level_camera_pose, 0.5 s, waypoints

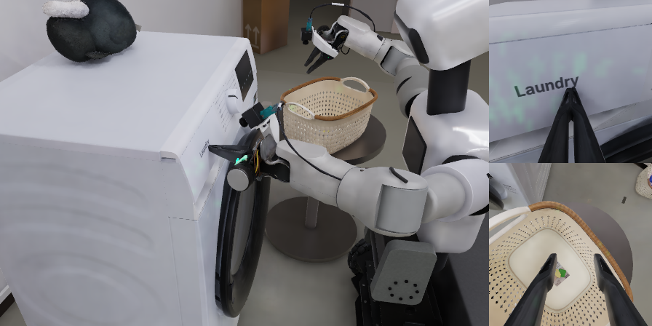R 190 455 1212, -56 81 18, -6 -26 96, 35. L -56 393 637, -90 7 44, 44 3 90, 0. Camera 1190, 0 56 83, 100 0 0
R548614553444581518494474596035 L486598409410507544544503590000

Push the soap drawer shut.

R548614553444581518494474596036 L487598409410506544544503590000
